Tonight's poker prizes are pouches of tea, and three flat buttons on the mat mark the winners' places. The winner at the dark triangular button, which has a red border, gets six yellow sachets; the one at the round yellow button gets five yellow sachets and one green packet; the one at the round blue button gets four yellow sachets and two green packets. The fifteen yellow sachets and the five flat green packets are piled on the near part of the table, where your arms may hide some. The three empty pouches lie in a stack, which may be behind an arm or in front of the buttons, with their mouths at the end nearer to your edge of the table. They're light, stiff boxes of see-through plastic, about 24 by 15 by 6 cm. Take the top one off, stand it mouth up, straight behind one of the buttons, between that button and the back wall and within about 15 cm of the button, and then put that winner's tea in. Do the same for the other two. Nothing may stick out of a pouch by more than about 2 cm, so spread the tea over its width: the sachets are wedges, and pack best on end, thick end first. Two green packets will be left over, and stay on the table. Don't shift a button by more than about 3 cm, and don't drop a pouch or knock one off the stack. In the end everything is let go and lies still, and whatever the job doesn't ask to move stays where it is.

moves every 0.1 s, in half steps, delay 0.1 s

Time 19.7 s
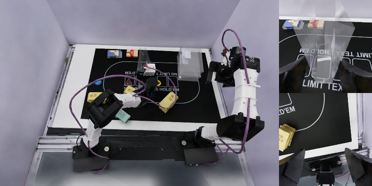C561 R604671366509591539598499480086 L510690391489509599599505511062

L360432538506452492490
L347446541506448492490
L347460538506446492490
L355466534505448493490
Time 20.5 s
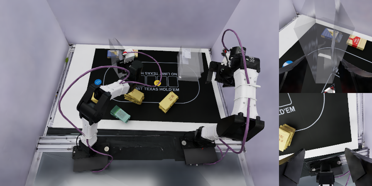C561 R604671366509591539598499480086 L472681406447507584585502553062

L361508532500448500490
L363512532500450500490
L368512531503450500490
L393520524504460499490
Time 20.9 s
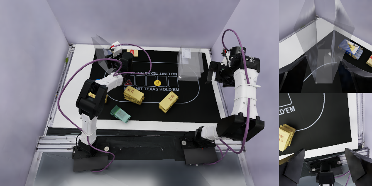C561 R604671366509591539598499480086 L453682413429506570570502571062

L417532516506468498490
L453542503504480499490
L477542498506488498490
L491536495506492498490
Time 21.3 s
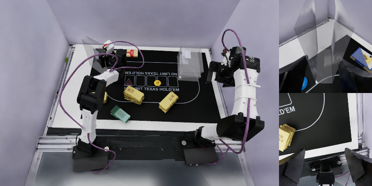C561 R604671366509591539598499480086 L444688417422506562562503578062

L490534490504492499490
L490528488503492497490
L489524486502492499490
L487518485502492499490
